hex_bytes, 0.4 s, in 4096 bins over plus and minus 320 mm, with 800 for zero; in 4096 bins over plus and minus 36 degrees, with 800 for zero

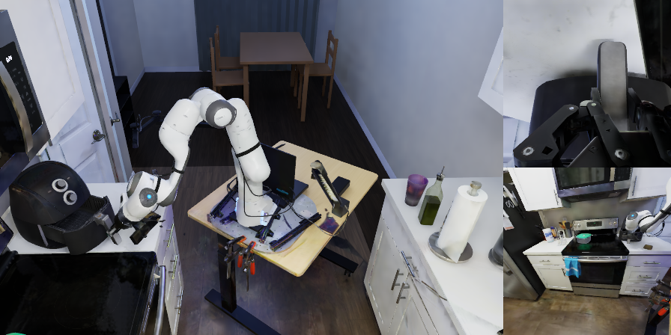R -574 1084 1138, -60 75 27, -40 2 -92, 34. Camera 1160, 0 56 83, 100 0 0

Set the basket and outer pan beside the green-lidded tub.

8048057F97FA7FC806516
